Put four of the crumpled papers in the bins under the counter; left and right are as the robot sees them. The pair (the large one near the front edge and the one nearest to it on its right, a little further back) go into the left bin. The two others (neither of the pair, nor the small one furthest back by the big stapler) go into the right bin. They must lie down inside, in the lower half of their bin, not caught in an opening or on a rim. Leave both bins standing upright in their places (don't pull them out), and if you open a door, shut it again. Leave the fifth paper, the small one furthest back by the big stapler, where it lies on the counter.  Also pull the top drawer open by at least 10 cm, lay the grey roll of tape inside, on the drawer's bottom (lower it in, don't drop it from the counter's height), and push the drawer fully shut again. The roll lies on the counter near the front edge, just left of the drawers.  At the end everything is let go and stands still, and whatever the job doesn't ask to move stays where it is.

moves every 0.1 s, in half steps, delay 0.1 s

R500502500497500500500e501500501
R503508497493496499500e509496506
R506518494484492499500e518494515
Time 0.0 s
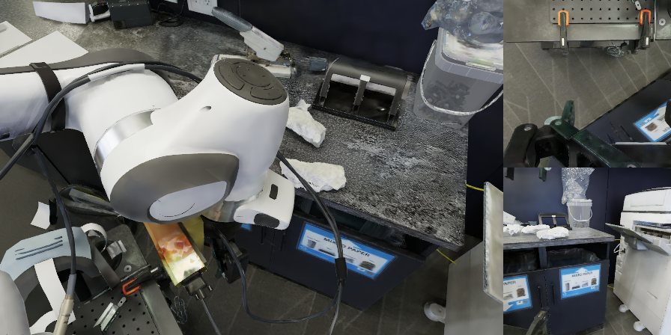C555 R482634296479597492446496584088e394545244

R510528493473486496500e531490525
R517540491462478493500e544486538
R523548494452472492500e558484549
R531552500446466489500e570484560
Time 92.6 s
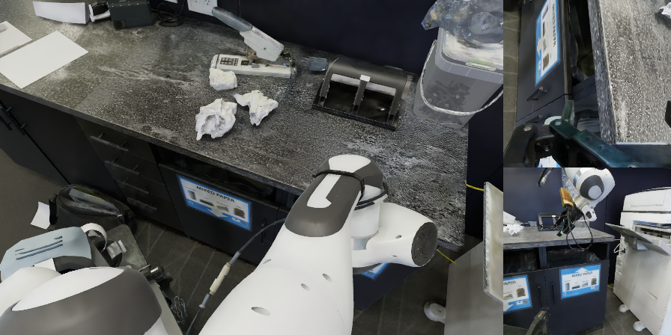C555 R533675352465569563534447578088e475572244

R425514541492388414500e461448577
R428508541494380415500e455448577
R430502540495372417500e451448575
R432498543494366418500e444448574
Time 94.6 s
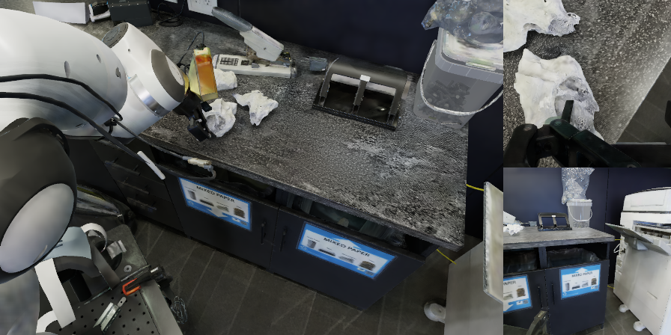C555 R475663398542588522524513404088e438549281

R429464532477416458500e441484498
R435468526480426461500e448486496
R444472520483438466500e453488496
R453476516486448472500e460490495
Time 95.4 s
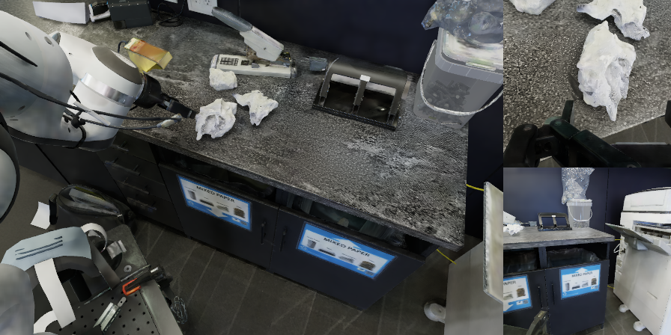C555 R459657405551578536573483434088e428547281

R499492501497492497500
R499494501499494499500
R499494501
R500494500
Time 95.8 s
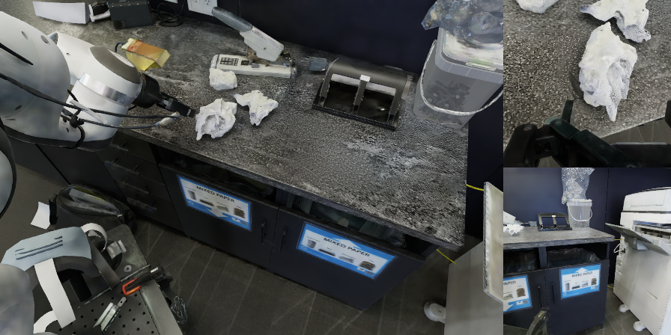C555 R458656405551577537575481436088e427547281

hold
hold
hold
R497502497
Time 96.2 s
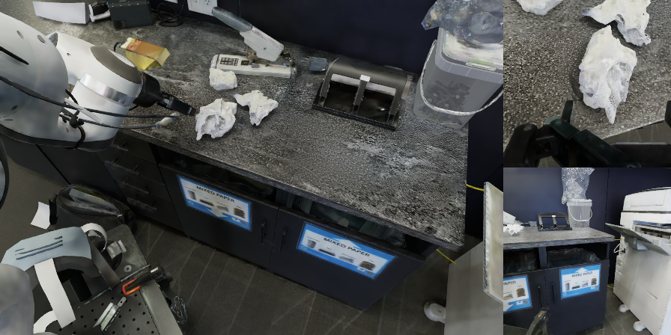C555 R459655406551577538575481437088e427546281

R497502500
hold
hold
hold
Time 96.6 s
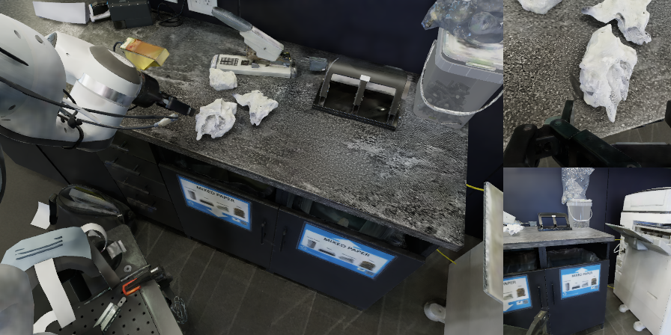C555 R458655405551577538575481437088e426546281

hold
R506516506
R513532513
R521554521
R528572531
R531578539
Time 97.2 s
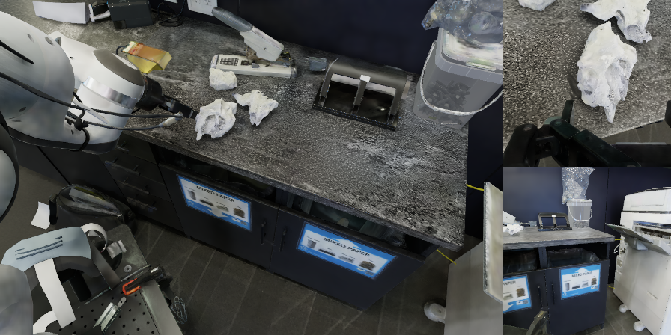C555 R460659405552577537576479438088e430548282

R533578546
R531572548503504503500
R530564549504504501500
R529556548504504501500
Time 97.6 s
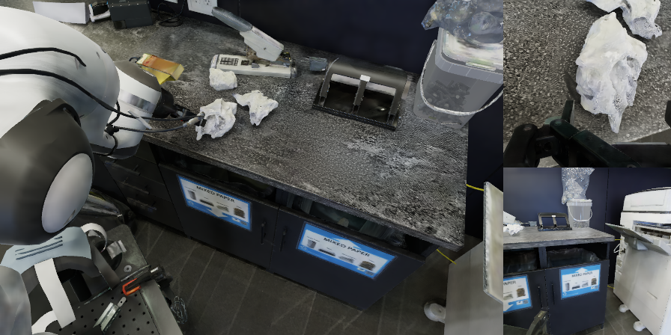C555 R464669408551578536576479438088e440553288

R530550546506504500500
R526540542506504500500
R523534537506504500500
R514522531504504499500
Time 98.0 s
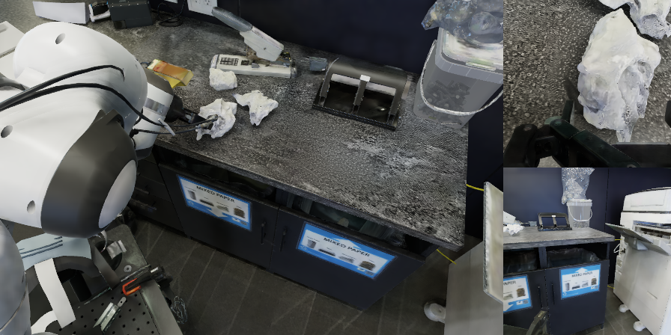C555 R468675411550578536576480438088e447558292

R510514524504504499500
R507508521506504497460
R507504518506502497460
R507504518504504496460
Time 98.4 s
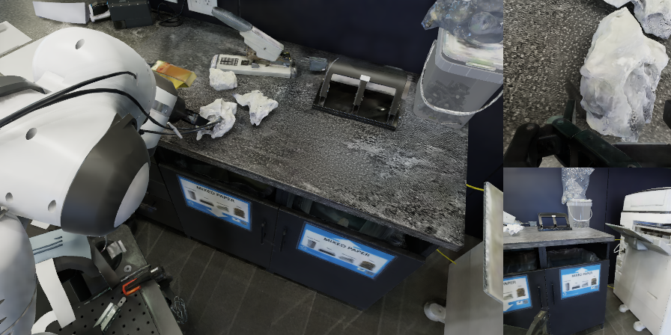C555 R468677412550579536576481438080e449560294

R509504517504504496460
R506506514504502499460
R503506511503502500460
R503504506501502501460
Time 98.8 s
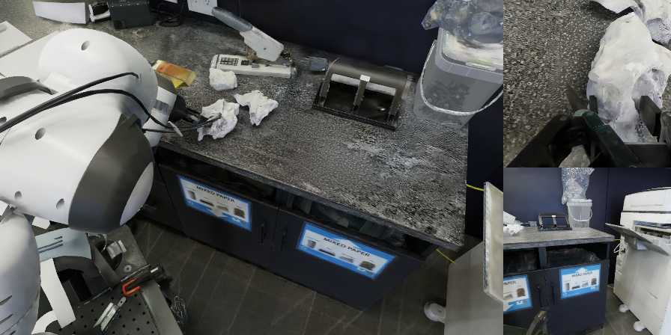C555 R469677414552577537575481437038e450561295

R501504501500500500463
R497504500500500500466
R497504497499500501468
R497502497499500501468
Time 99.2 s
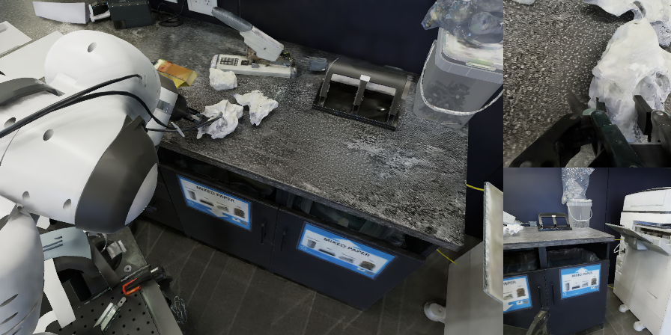C555 R470677415552577537574481436032e451561295

R497502497499500501468
R497502497
R497502497
R497502497
R497502497
R496482493
R496464490
R494438486
R494414483
R497406480
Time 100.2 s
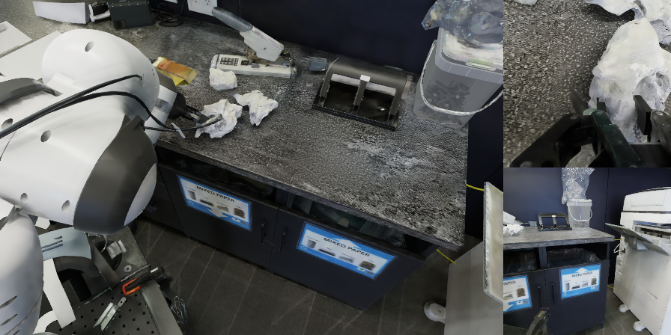C555 R468675415550578536574482435032e450561294

R500410477500496494490
R500436475500496494490
R501458476500496494490
R501474479
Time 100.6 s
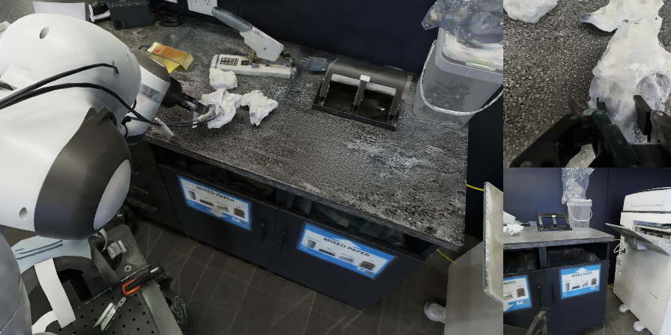C555 R468665415551578536574482435032e446556291

R501482482
R501484484
R500482486
R501482487
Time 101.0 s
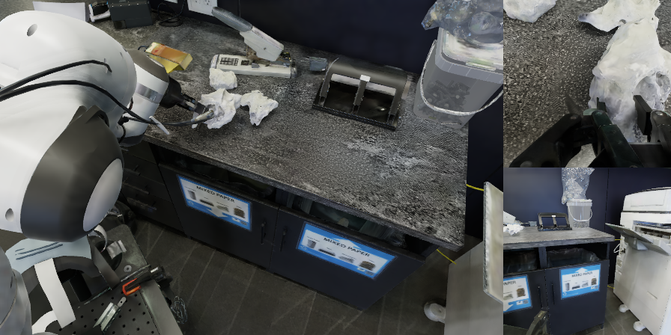C555 R468665414551578536574481436032e444555289

R500484492
R500490494
R499496499
hold
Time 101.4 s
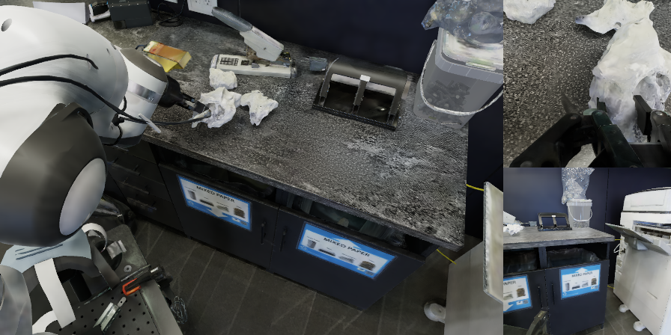C555 R468662412552577537575480436032e442553288

R500504503
R500504503
R500504503
R499504504
R499504504
R499504504
R499504504
R499504504
R499504504
R500502506
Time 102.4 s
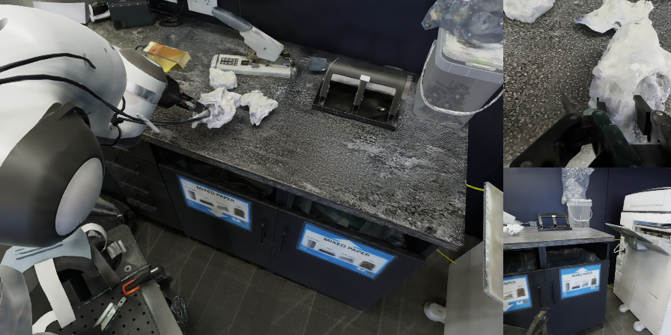C555 R468662412552577537575480436032e441553288

R500500506
R501498504
R501496504
R501498504
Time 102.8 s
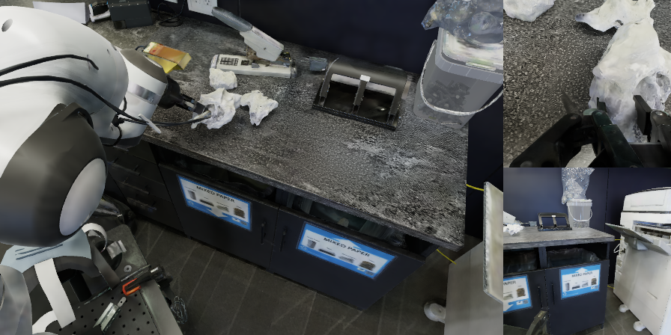C555 R468663412552577537575480436032e442553288

hold
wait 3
R487500487497506500490
R473502473494512500490
R452504452490522499490
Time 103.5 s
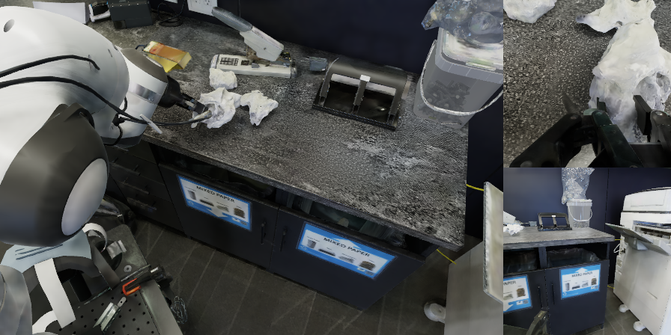C555 R468663412551578537574481436032e442553288

R439504431487530496490
R447500431489528494490
R449496421489530492490
R453494414489534492490
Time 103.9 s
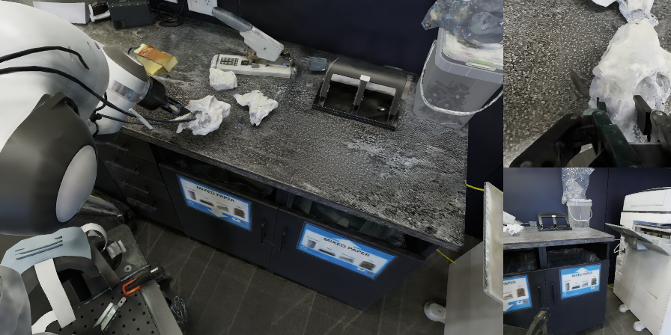C555 R457665406553581526568479430032e438552288

R450496406487536490490
R464492422490528490490
R463496421491530489490
R461502417491532492490
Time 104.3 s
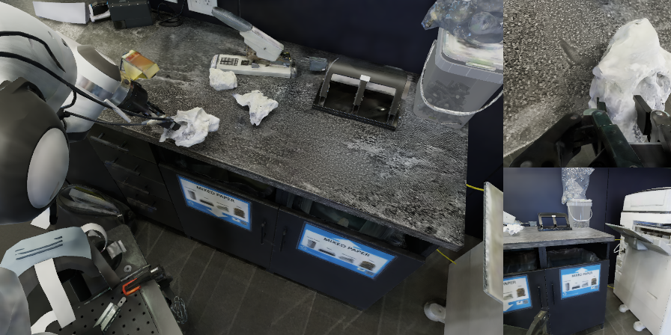C555 R450665398555582516559475423032e433550288

R454508410490536490490
R453524414490534493490
R454538418491534494490
R468536435493528496490
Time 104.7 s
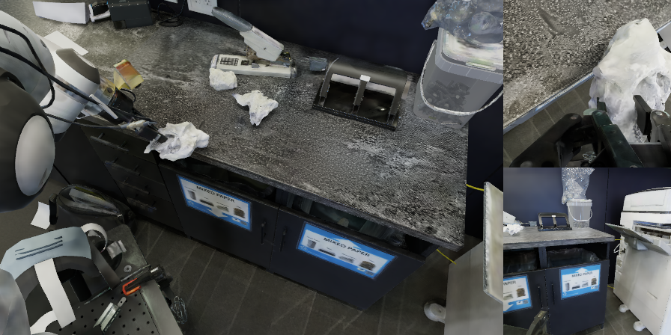C555 R441669388558582503546470417032e431550289

R478556451494524500490
R486574463496520501490
R488588469494518503490
R494598477496514501490
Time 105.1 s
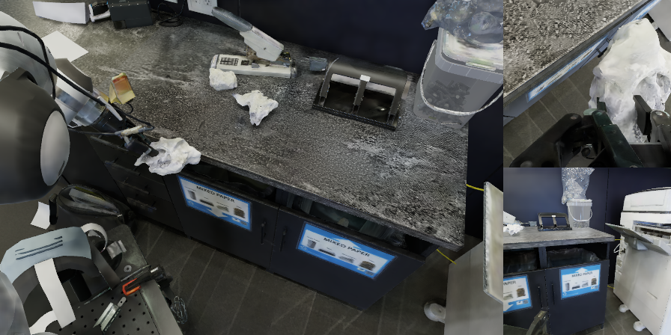C555 R437676383556583497540469414032e433552293

R499602487497510500490
R503604494500508500490
R506574500
R509574506504504501490
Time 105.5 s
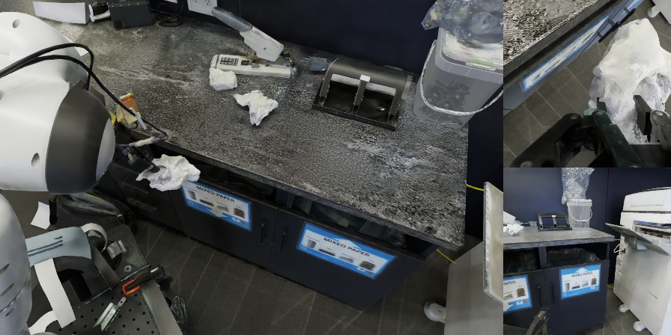C555 R435690380553584493538469413032e439559300

R509578511507504504490
R510574513509504506490
R511576508507498504490
R513576504506494503490
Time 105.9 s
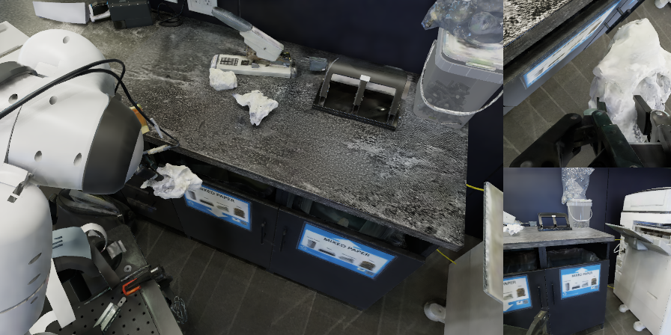C555 R436702380550587494538472412032e445566305

R514562500504486496490
R514550494503480491490
R520536500506472483490
R523526506511466477490
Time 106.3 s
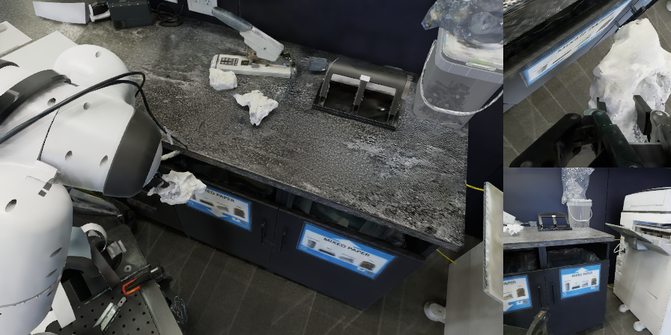C555 R437710381550586498545472415032e448570308

R531520520518462473490
R536518532525462472490
R541516546531464474490
R543516556535466476490
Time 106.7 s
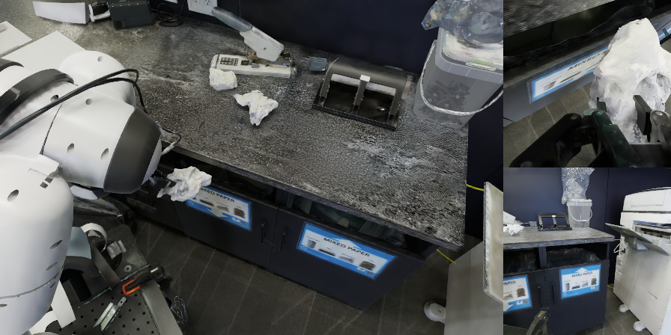C555 R442714386560578518558473424032e447572311

R543518565538468479490
R543518570541470481490
R543518576544472484490
R546518585545474486490
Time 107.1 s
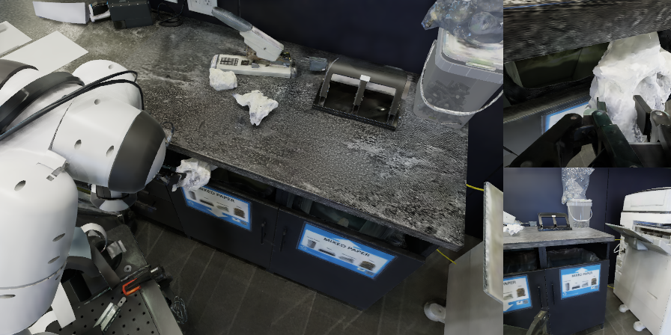C555 R448716395563567540567479429032e447575314

R534512565534482488490
R530512563534486491490
R526510562532488493490
R523506559532488493490
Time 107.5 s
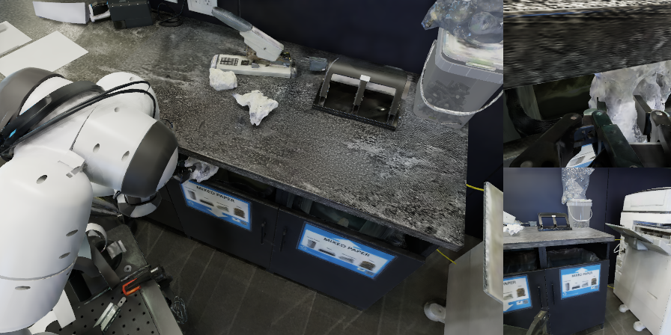C555 R454719406560555558574488434031e450582317

R523508554528490494490
R520506548525492494490
R517504542524494496490
R512502534520494497490
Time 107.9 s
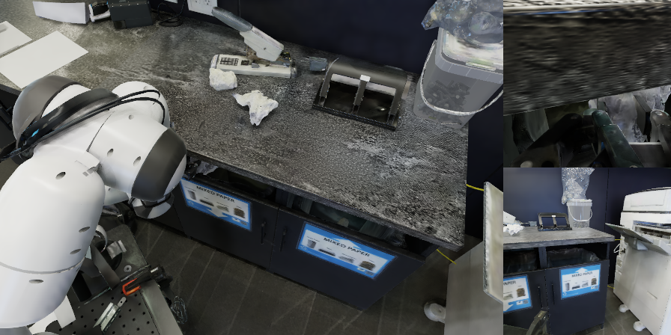C555 R457720412559546566577493437031e452586319

R509500528516496498490
R507498524516496498490e476506519
R509496523516496498490e470504519
R507496524516496498490
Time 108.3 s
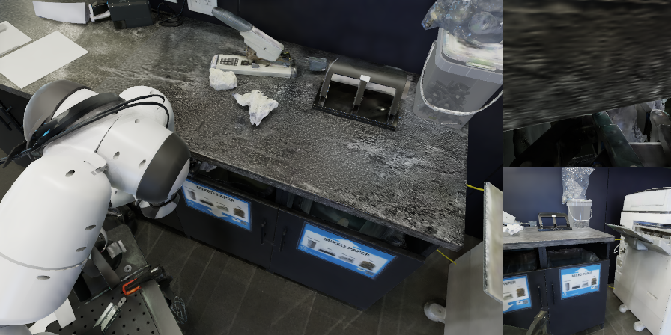C555 R459721415558543569578496437031e452589320

R506496525514494497490
R509496525514496497490
R507496518513496499540
R506496511510498499540e479502513
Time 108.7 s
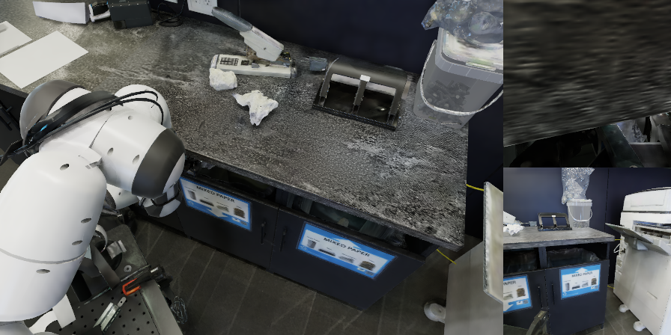C555 R459721417557540572579497439031e450590322

R503496508508498500540e479498510
R500494508508498500540
R499492507508498500539
R500490506507498499530
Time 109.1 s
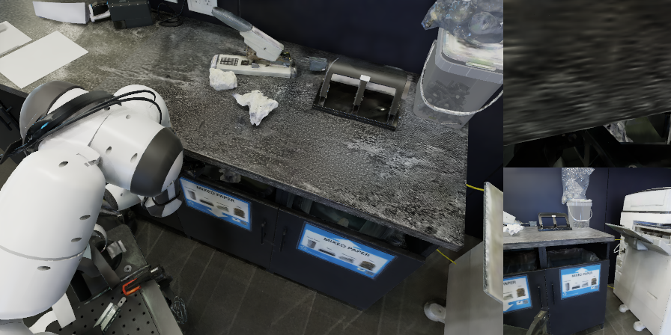C555 R460722418557539573579498439068e449591323

R503490503506498500520
R501492501504498499511
R501492501
R501492499
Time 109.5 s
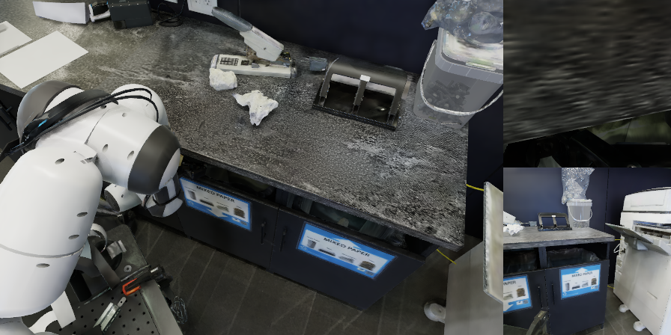C555 R460721419556537574580500439088e448591324

R500494500
R500494497
R500496497
R499498496
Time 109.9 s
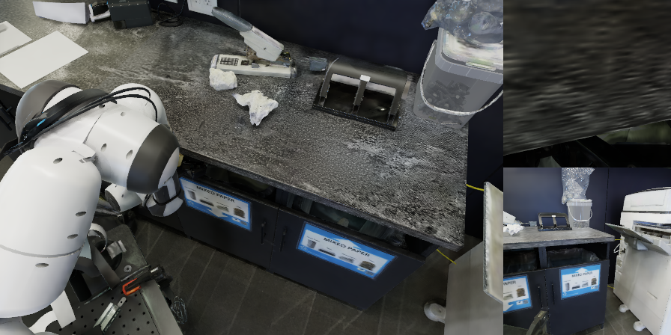C555 R460721419557536574580500439088e448590324

R499500496
R497502494
R499502496
hold
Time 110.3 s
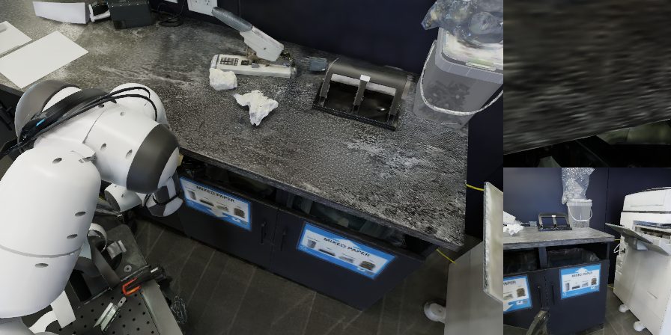C555 R460721419556536574580500440088e448590324

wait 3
R496500490496504504500
R491504480493506507500
R484506468487512510500
R480508458482516516500
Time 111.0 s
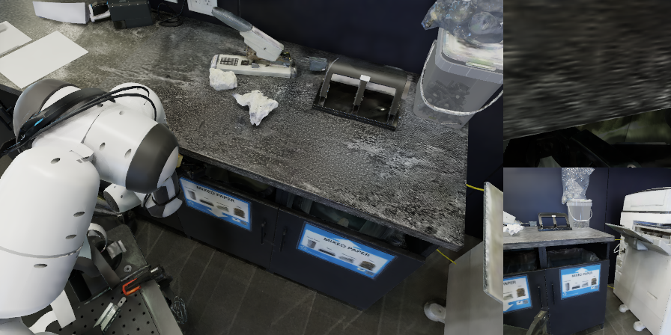C555 R460721417557537573579499439088e447589323

R469508444476522521500
R460508432472524526500e491456477
R454506421466526531500
R451504415463526534500
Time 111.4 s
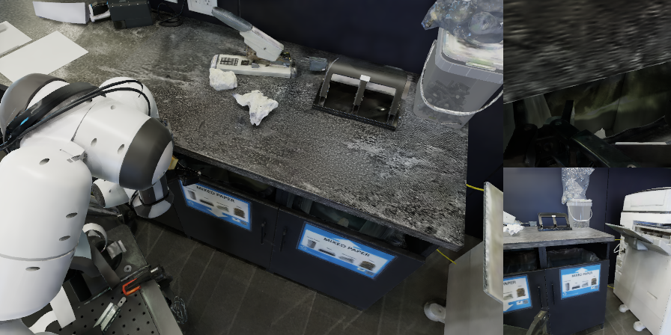C555 R456723409560550563572501431088e446585322

R450498417463526537500
R450496417463526537500
R449490421463524540500
R444488425465524541500
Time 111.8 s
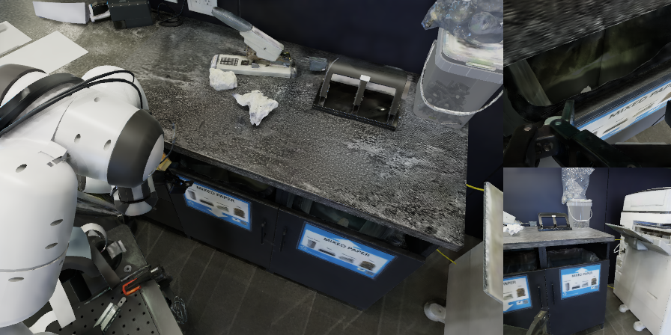C555 R449724397557569545562500421088e445578318

R443478435465520544500
R442468445465518544500
R440450461464510545500
R440434475465506547500
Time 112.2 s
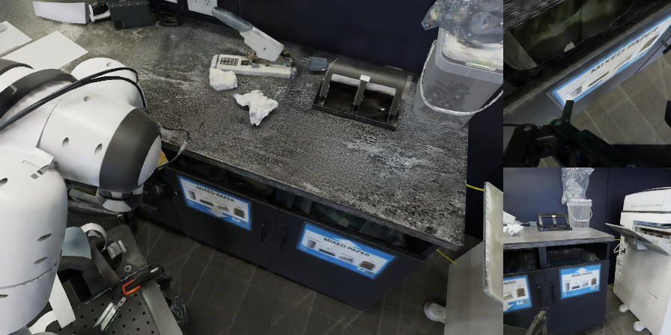C555 R441722387546585524551497414088e446572312

R450414490469496545500
R462400499473488544500
R489388500482474538500
R510382499488466535500
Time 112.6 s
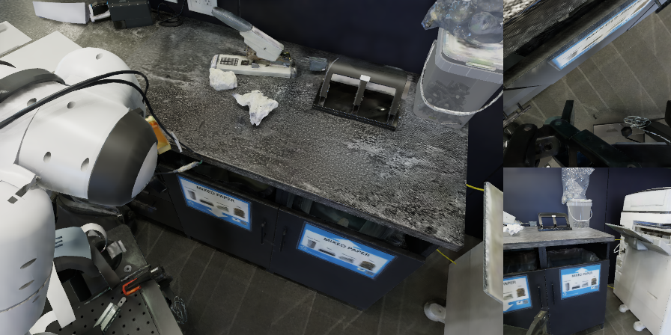C555 R434709384525596507552493415088e448564301

R542376500493458521500
R566370501497452511500
R582374508503448497500
R591380511504446487500
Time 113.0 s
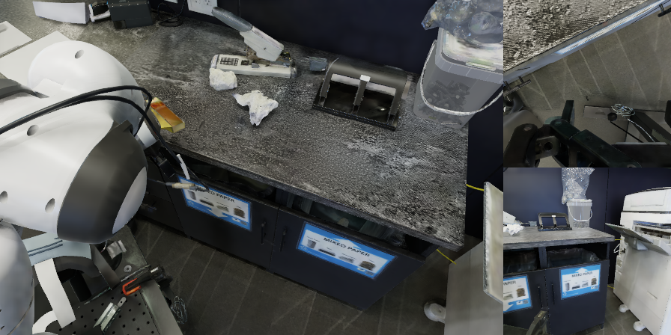C555 R442695384517598507566494426088e449558290

R593394514510448479500
R592406515514450474500
R564432512513464482500
R537456508508476486500
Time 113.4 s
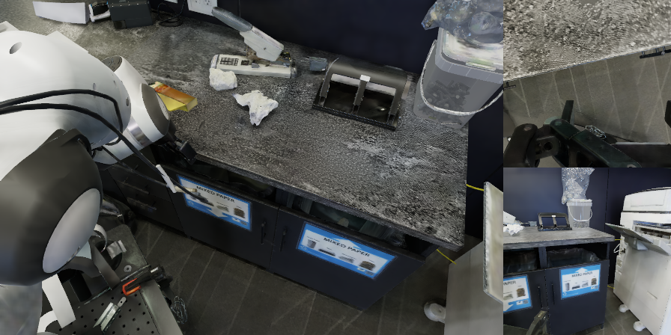C555 R456681385524596515581489442088e443551281

R513472510506486491500
R502478516506490497500
R500478520506492500500
R502478521506492500500
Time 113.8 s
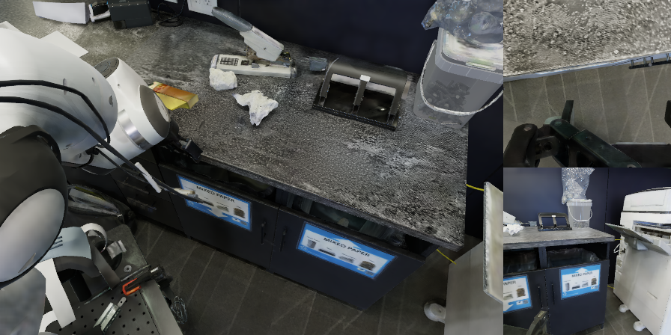C555 R458679384527595517584486447088e438549279

R503482517506494500500
R503486514
R501492510
R500496506
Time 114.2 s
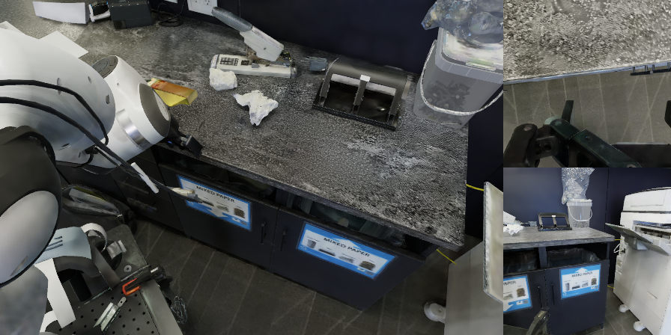C555 R459677385527594520585486449088e438548278

R500498503
hold
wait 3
R499500501500502503500e503502500
R499500501501508504500e504502501
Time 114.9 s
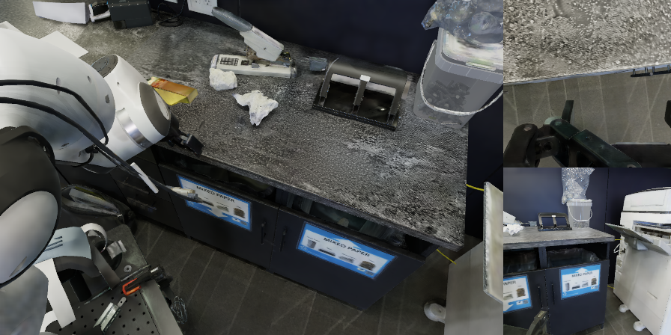C555 R459677386527594520585487449088e438548278

R499500504503516508500e504502501
R499500507504526513500e507502501
R497500509509536517500e509504503
R500500511510548521500e511504503
